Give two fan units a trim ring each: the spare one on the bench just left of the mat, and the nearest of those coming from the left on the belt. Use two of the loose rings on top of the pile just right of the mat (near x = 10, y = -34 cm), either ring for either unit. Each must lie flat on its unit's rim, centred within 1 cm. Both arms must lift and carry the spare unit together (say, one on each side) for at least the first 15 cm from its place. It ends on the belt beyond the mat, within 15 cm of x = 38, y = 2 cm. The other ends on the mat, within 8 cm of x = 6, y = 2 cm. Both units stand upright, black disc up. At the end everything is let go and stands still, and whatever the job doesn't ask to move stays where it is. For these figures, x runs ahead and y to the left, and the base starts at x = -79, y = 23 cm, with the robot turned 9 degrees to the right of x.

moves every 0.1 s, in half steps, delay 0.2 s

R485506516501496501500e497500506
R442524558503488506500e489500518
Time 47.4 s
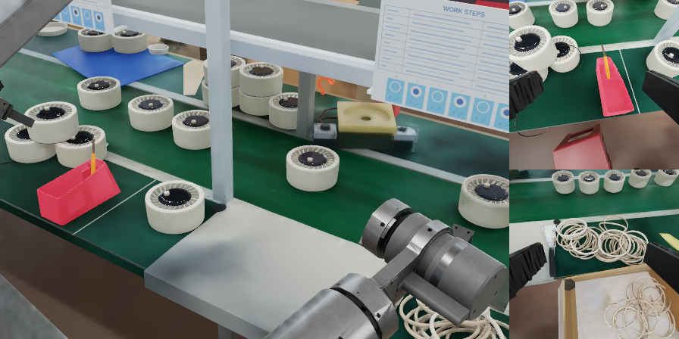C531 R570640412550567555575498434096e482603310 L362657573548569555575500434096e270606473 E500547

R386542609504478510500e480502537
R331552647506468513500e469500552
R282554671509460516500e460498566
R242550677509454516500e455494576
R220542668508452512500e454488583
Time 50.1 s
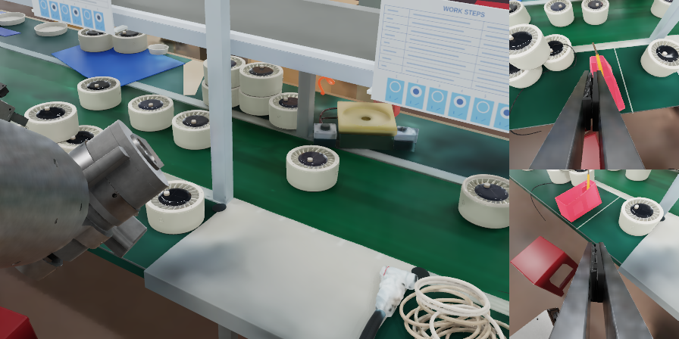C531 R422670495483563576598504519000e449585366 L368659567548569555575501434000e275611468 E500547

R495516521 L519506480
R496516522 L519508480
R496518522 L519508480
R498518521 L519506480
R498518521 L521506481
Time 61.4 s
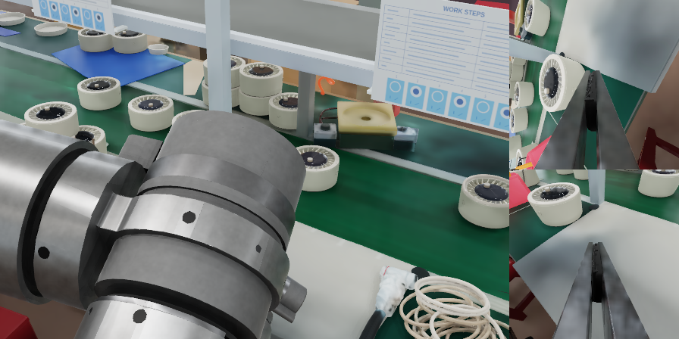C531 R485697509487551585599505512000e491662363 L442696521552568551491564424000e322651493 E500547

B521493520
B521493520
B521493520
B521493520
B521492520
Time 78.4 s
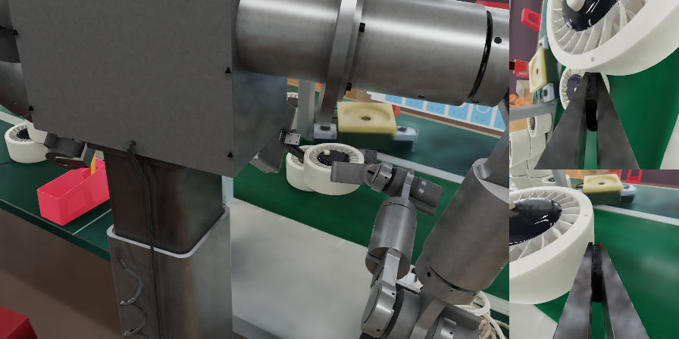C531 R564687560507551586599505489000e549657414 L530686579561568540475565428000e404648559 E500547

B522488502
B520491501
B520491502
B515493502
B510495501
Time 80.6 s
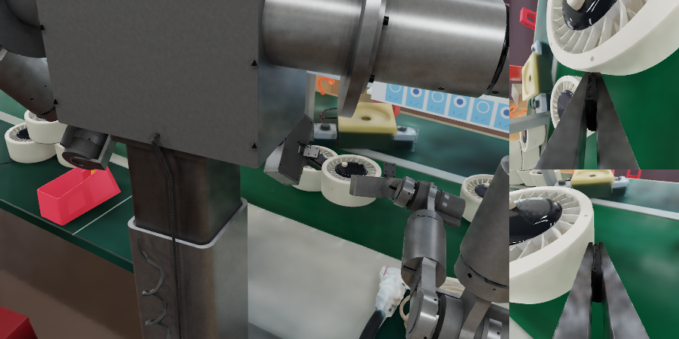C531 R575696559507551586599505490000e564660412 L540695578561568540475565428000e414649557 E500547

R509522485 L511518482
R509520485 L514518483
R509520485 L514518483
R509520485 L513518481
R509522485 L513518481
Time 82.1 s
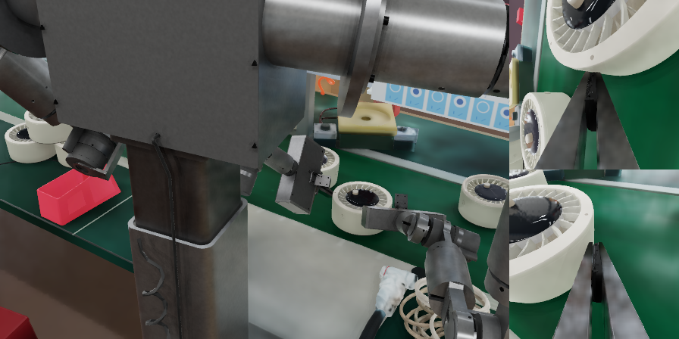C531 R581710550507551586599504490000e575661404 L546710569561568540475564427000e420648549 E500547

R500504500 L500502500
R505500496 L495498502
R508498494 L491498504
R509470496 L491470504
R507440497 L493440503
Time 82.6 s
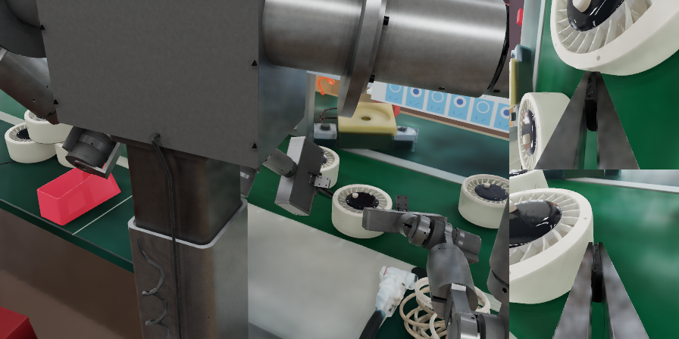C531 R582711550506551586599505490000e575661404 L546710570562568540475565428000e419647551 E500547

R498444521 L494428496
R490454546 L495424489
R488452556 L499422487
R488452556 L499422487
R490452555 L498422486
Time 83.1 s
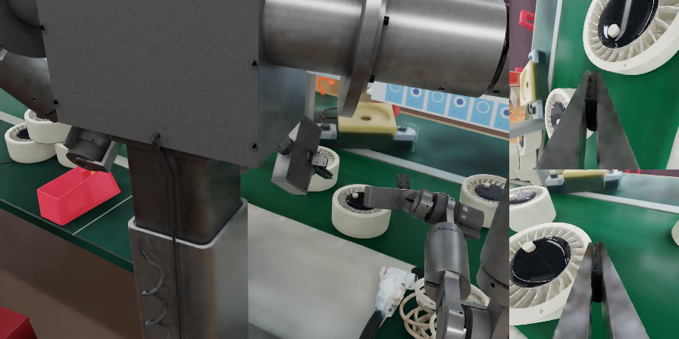C531 R581696558506551586599505490000e570661411 L544688568561568540475564428000e419647554 E500547

R489452553 L496422486
R493472532e475496536 L499456494
R498492510e487496510 L502490499e502494510
Le500496509
hold
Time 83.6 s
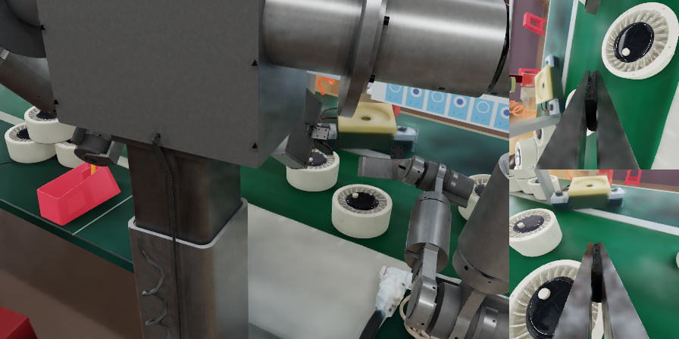C531 R579688567506551586599505490000e565661421 L543676566562568540475564428000e420645556 E500547

hold
hold
L471540557510492508500e487504515
L398616687533472529500e459510541
L333646770550460543500e440510556
L352598710540468535500e449508543
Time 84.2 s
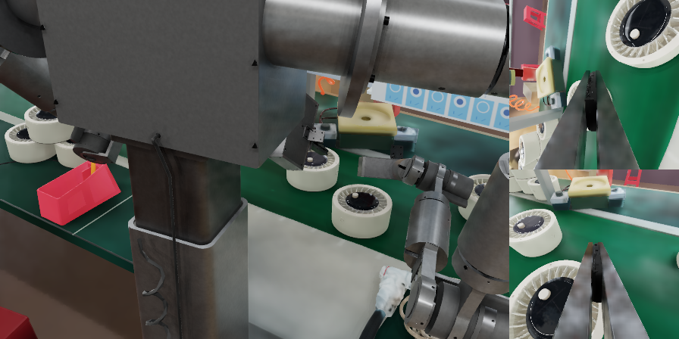C531 R579688567506551586599505490000e565661421 L533688586550568554476571433000e417645560 E500547

L434536583515488513500e479504516
L490506511
hold
hold
hold
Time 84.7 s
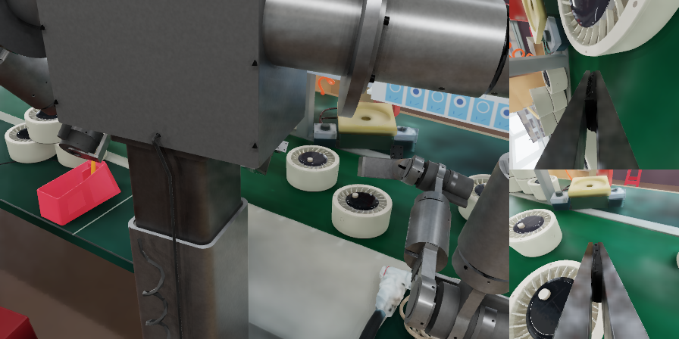C531 R579688567506551586599505490000e567661424 L514701612531563571473578443000e410647566 E500547

R482496515501498502500e500500513
R436490553505488511500e521508545
R389484595506478519500e552514584
R373488613505472520500e576512619
R390506612499472516500e593500636
R435530604491478509500e602484642
R496546592486488502500e603470633
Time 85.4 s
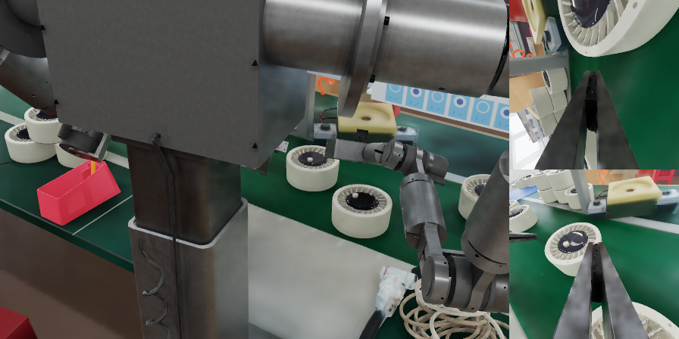C531 R550689593478549584597522512000e583661448 L514701612531563571473578443000e410647566 E500547

R547550580484500499500e594460613
R571540564486506498500e574462585
R556522540492504497500e545474550
R525506517e517490519
R503500503
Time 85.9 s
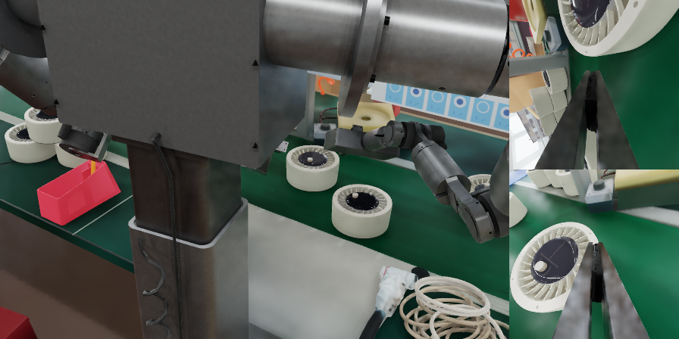C531 R559699609478558578597524510000e601655471 L514701612531563571473578443000e410647566 E500547

hold
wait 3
R500510500 L503510501
R500518500 L504518500
R500518500 L504518500
R500516500 L504516500
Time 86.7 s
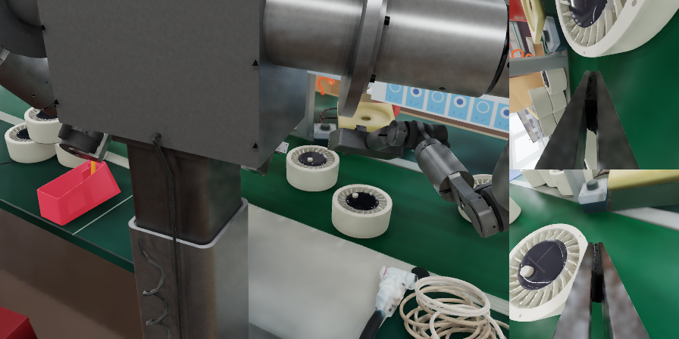C531 R560701610478558578597524509000e602654473 L515703612531563571473578443000e411647566 E500547

R500516500 L504514498
R500514500 L502514499
R500512500 L503512501
R498510501 L504510500
R498508501 L504510498
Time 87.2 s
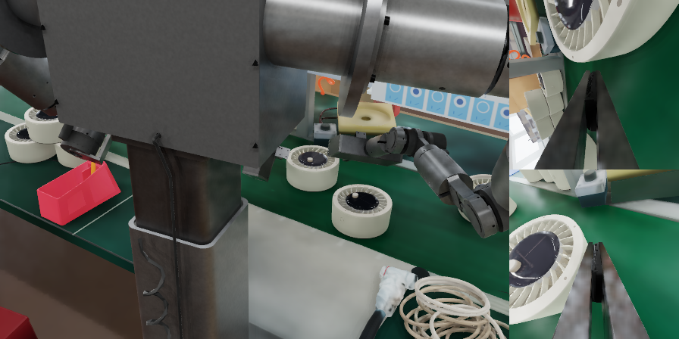C531 R560706609478559578597524509000e602654473 L516707612531563571473577443000e412646564 E500547

R500508500 L502508499
R500508500 L502508499
R500508500 L502508499
R500504500 L500504500
R498504501 L502504499
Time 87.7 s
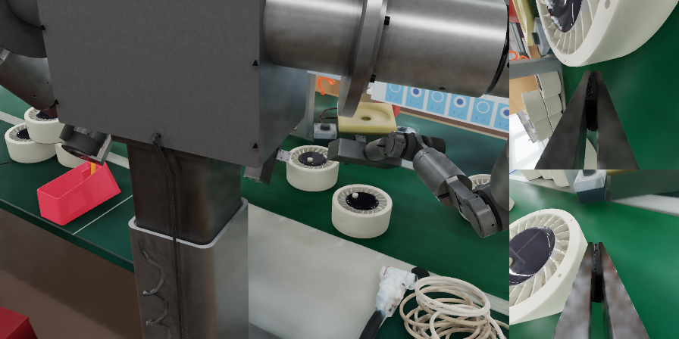C531 R560708609478559578597524509000e602654473 L516709612531563571473578443000e413646563 E500547

R496504502 L502506499
R498504501 L502506499
R498504501 L502504499
R498504501 L502504499
R498504501 L502504499
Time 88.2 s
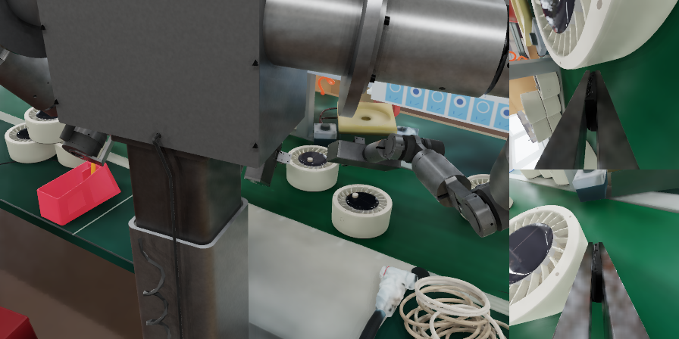C531 R559709610478559578597524509000e601654474 L517710612531563571473578443000e413646563 E500547

R497504499 L504504498
L502504499
R496502502 L503502501
R496502500 L504502500
R496500500 L505500498
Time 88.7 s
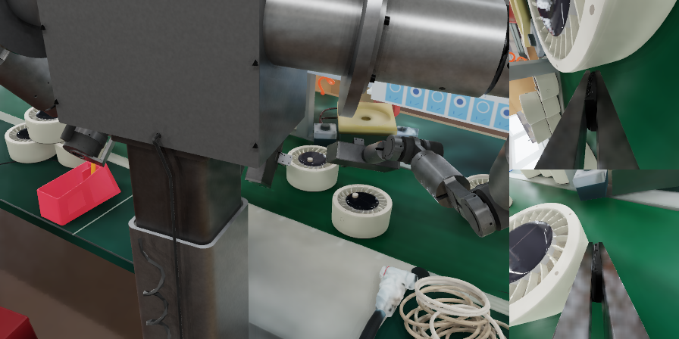C531 R558710610478559578597524509000e601654474 L517711612531563571473577443000e414646562 E500547

R496500500 L506500499
R496500500 L504500500
R496502502
hold
hold
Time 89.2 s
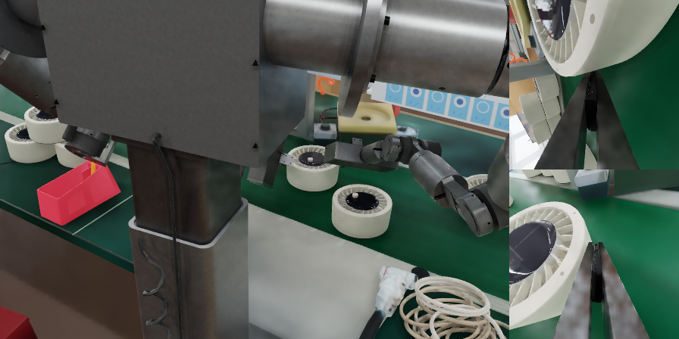C531 R558710610478559578597524509000e600654474 L518711612531563571473577443000e415646562 E500547

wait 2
R497498499 L504498498
R496496500 L504496500
R496490500 L504492498
R497486499 L502488499
R494486496 L499488494
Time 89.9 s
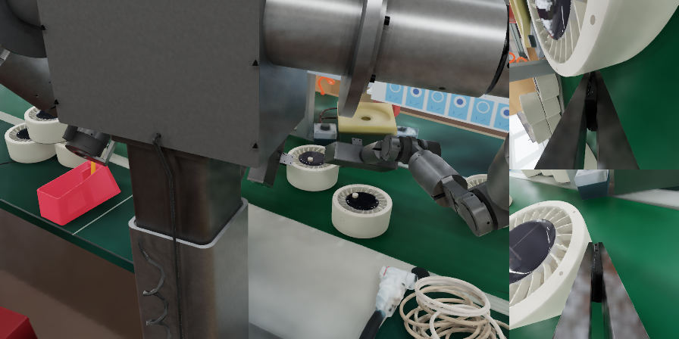C531 R557709610478559578597523509000e600654474 L518710612531563571473577443000e415646562 E500547

R490490492 L495488489
R486488489 L491488484500498500500
R483486486500498500500 L488486483
R482486484 L489486481
R482484484501498502500 L488486479500498500500
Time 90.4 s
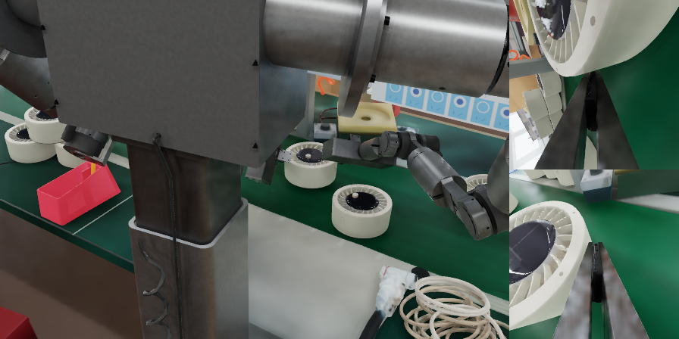C531 R555705607478559578597523510000e599655472 L516707610530563572473577443000e413647562 E500547

R482484484 L486486478
R482484484500498500500 L487484477
R481484482 L486484480499498498500
R481484482500498500500 L486484480
R481484482501496502500 L486486480
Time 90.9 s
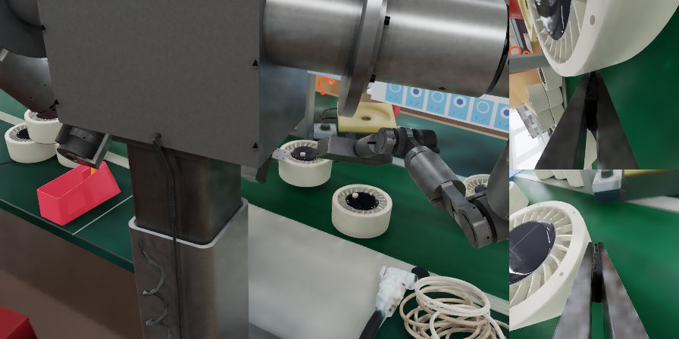C531 R551701603477559578597523512000e598657468 L511702604528563572475577442000e410649562 E500547

R482482484 L486486480500500500500
R483486486 L490486483
R486488489 L492490486500498500500
R490494493 L496494491
R495498498 L502498495
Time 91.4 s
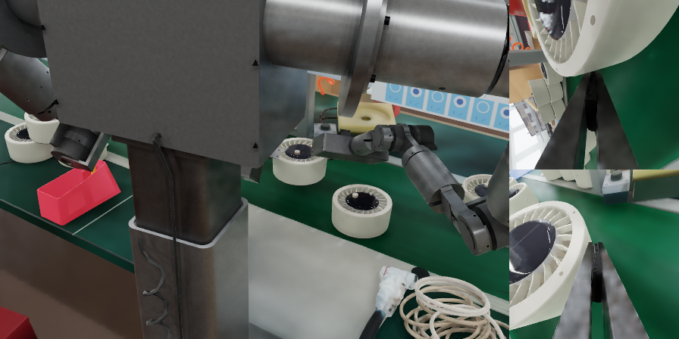C531 R547697599475558577596523513000e597658465 L507699600527563573476577442000e408650560 E500547

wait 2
B496499498
B491500496
B486500495
B482500494
B479501493
B478501492
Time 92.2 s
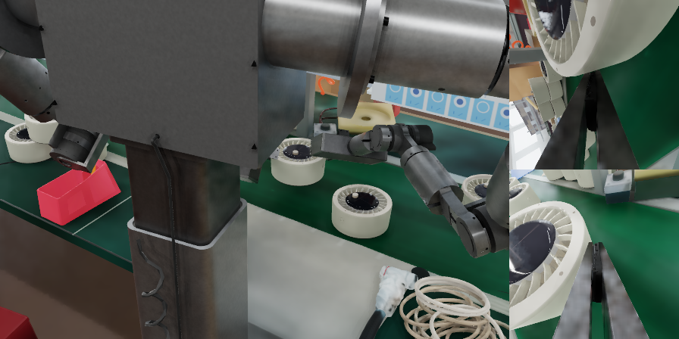C531 R546697596476558577596523513000e596658462 L507698597527563573475577442000e407650558 E500547

B478501492
B478501492
B478501492
B478501492
B478501492
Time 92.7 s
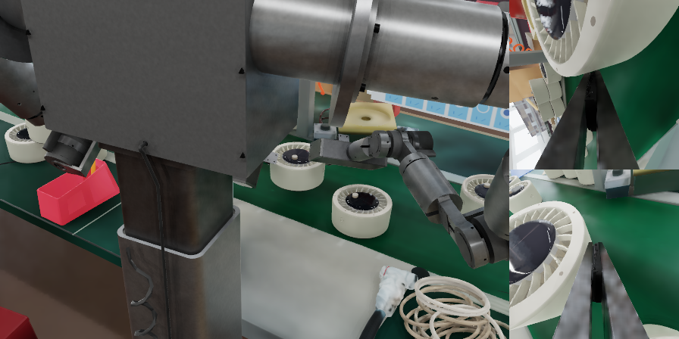C531 R545697590477558578597523511000e593658455 L506698591528563572475577442000e406650554 E500547

B478501492
B478501492
B478501492
B478502492
B478502492
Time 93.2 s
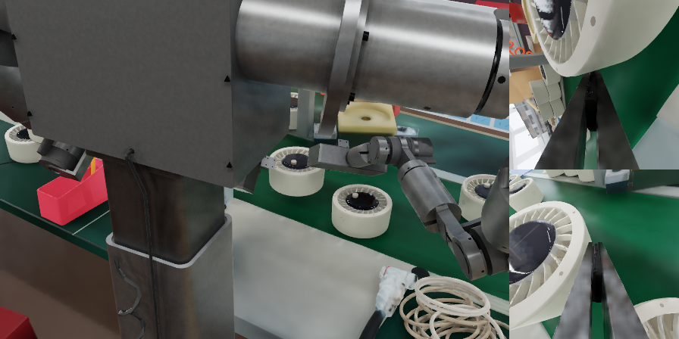C531 R545697584478558578597523510000e590658448 L505698586529563572474577443000e404650550 E500547

B478502492
B478501492
B478501492
B478501492
B478501492
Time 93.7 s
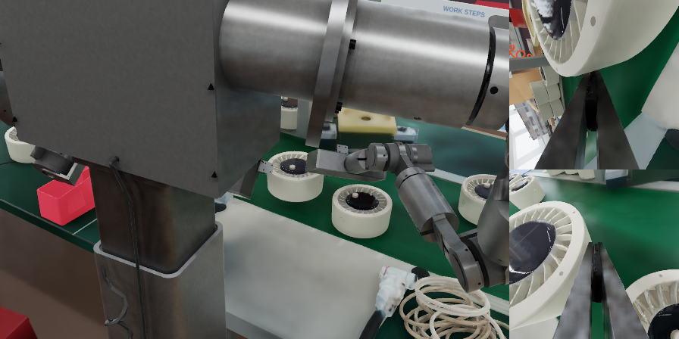C531 R543697576480558579597523508000e586658440 L504698579531563571473577443000e403650546 E500547

B478501492
B477501492
B477501492
B477501492
B478501492
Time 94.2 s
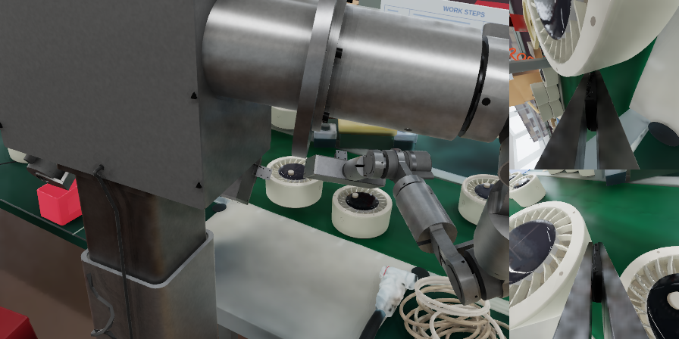C531 R542697570481558579597523506000e583658433 L503698573532563571472577443000e401650541 E500547

B478501492
B478501492
B478501492
B478501492
B478501492
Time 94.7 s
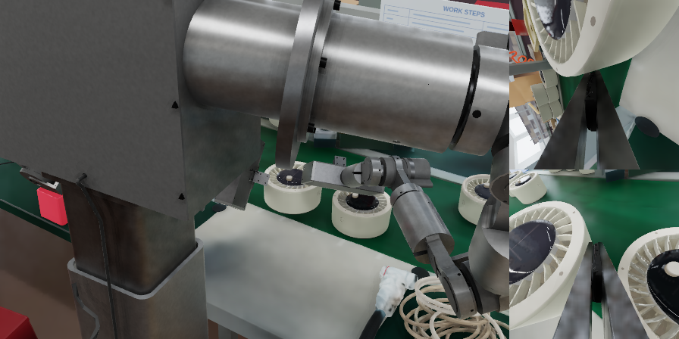C531 R541697563482558579597523505000e579658426 L502698567533563570471577444000e399650537 E500547

B478501492
B478501492
B478501492
B478501492
B478501492
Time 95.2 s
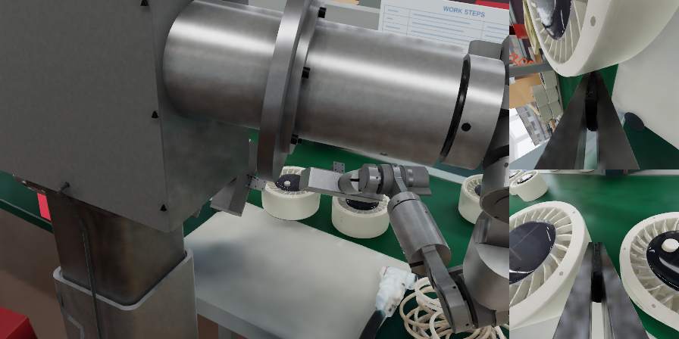C531 R540697556484558580597523503000e576658418 L500698561534563569470577444000e397650533 E500547

B478501492
B478501492
B478501492
B478501492
B483501494
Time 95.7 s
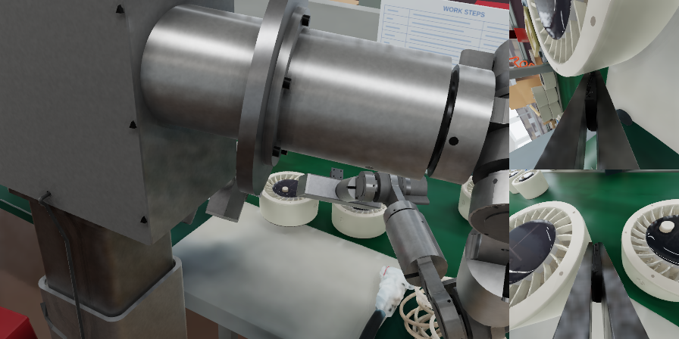C531 R538697551485558580597523502000e572658412 L499698556535563569469577445000e396650529 E500547

B488500496
B492500497
hold
hold
hold
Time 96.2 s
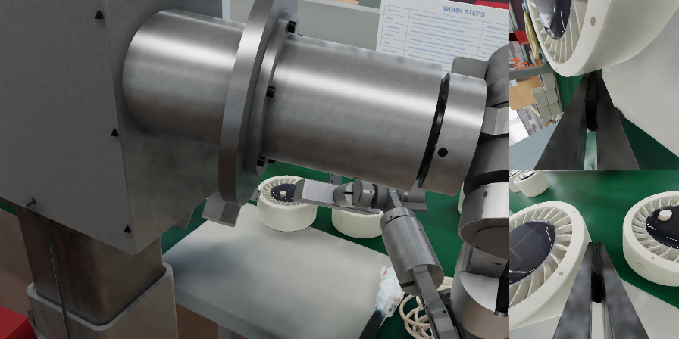C531 R537697547486558580597523501000e570658408 L498698553536563569468577445000e395650526 E500547

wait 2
R498500497498498501500 L503500493
R500502493 L503502489
R502504487500496500500 L503504479500498500500
R500506481500494500500 L504506472500494500500
R502506480500494500500 L505506471
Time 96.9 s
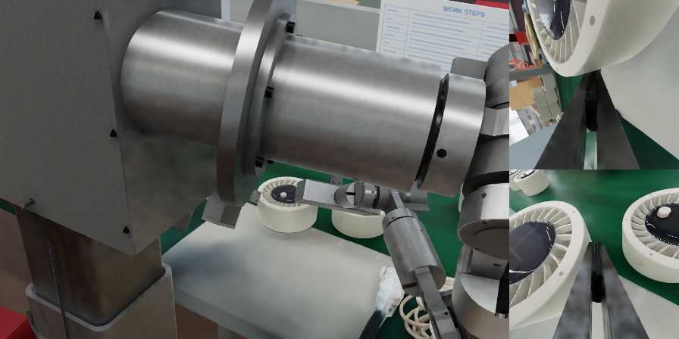C531 R537698544483559579597524503000e572659406 L498699550535563569469577445000e396650524 E500547

R502508480500494500500 L506506472499496498500
R502508480 L506506472499494498500
R502506480500496500500 L507506470
R501506483 L506506475500498500500
R501506483500496500500 L504504476500496500500
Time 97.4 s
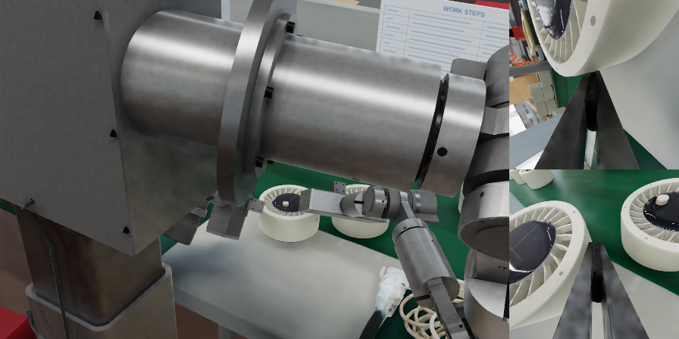C531 R539700539480559578597523507000e576660402 L499701543532563571472577443000e400650517 E500547

R500506481500494500500 L505504474502496499500
R502508480500494500500 L505506471502496499500
R502508480500494500500 L505506471500496500500
R502506480 L508506471499496498500
R502506480501496502500 L506506472499496498500
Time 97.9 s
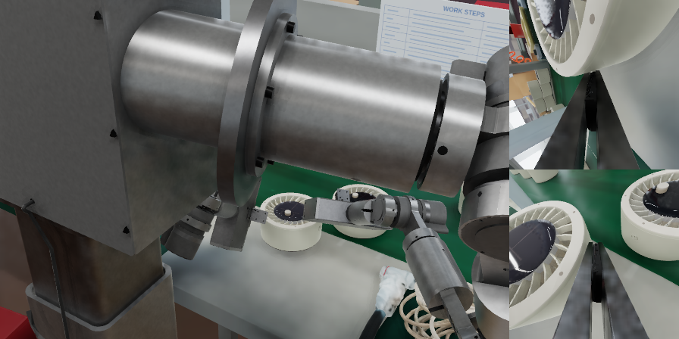C531 R539701534477559577597523512000e580660398 L500703536529563572474578443000e403649511 E500547

R499506484501494502500 L504504476
R500510481 L506508475
R502512477 L506510475e515492486
R499508484 L506506482e514492496
R499514491 L505510492
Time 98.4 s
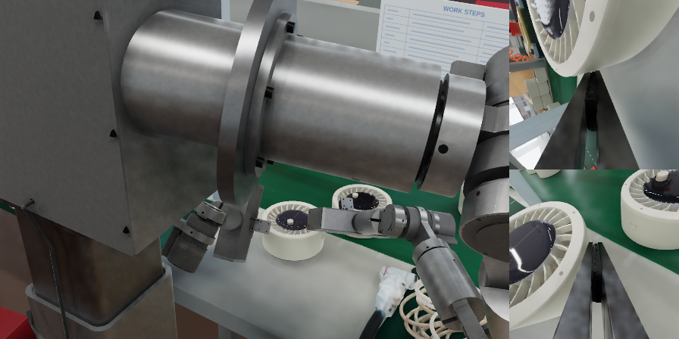C531 R540704529474558577596523514000e584661393 L501705529528563573476578442000e406648505 E500547

R499522491 L504520491
R497518492 L503516493
R496510498 L502508496
R497506499 L501506497
R498502501
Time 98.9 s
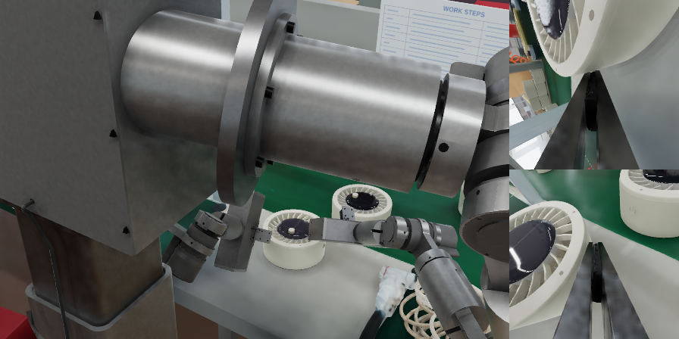C531 R541707527474559577596523514000e584661391 L501709528528563573476578442000e407648505 E500547

R504500500 L494500499e503498512
R509498499 L490498499e499500517
R512468500 L492468503
R509440499 L492440503
R515446505500502500524 L476450503500498500524
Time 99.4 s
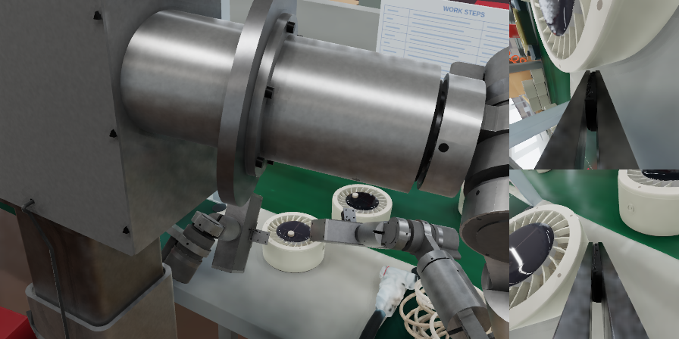C531 R542703527474559577596524515000e586661391 L499704528528563573476578442000e405648508 E500547

R521460508500502500524 L459466507500498500524
R523462507502500499507 L455470507500500500507
R523462507 L454470505
R513480506 L474486504
R504496502 L494500501
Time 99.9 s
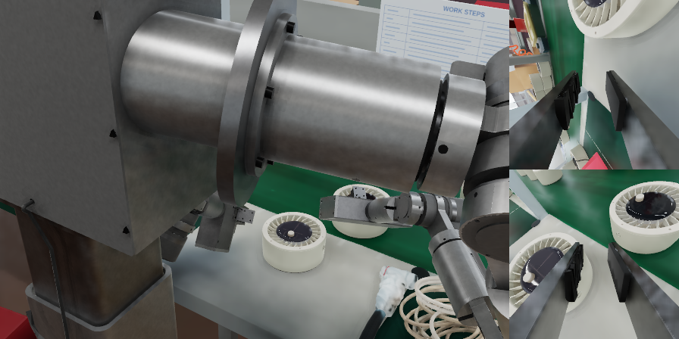C531 R547692528474559577596523514024e588660392 L490694529528563573476578442025e401650513 E500547

hold
hold
R510504486496498500500e504502491
R539516450490496499500e512506462
R570524404485492498500e520508426
R591524366480488498500e526504401
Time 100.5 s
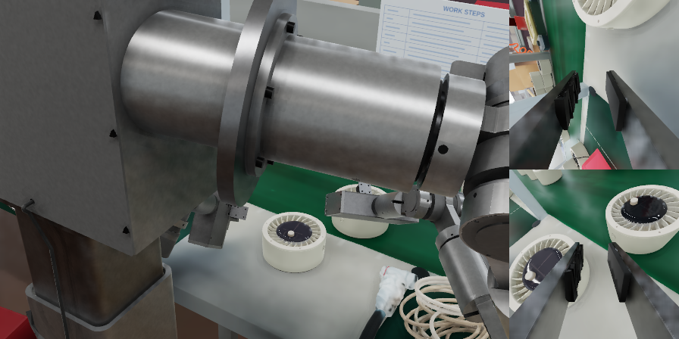C531 R553694520472563573596524516024e592659385 L489694529528563573476578442025e399651514 E500547

R600512343482482497500e532498388
R595496339485476495500e536488391
R584482351489476493500e533482402
R564478380493480493500e527480422
R537484427497486495500e517486452
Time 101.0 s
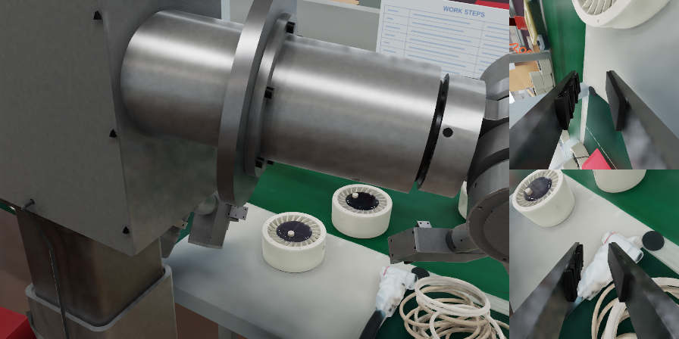C531 R576693480462574556592523532024e598658363 L489694529528563573476578442025e399651514 E500547

R514494473e507494481
R502500496
hold
hold
hold
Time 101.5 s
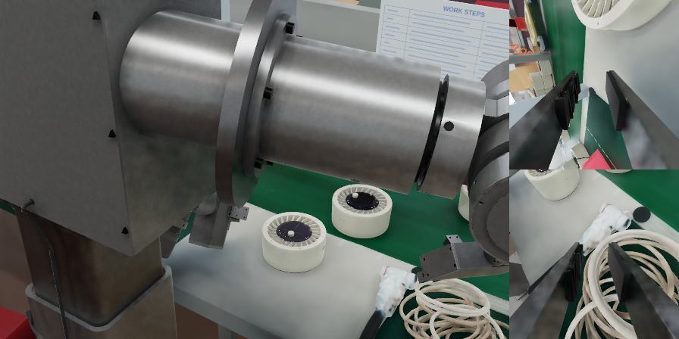C531 R580691473461575554591521535024e601656355 L489694529528563573476578442025e399651514 E500547

R495512496494500499500
R491522494489498498500
R491522494488496496500
R493514497493498497500
R496512498
R498520494
R498516494
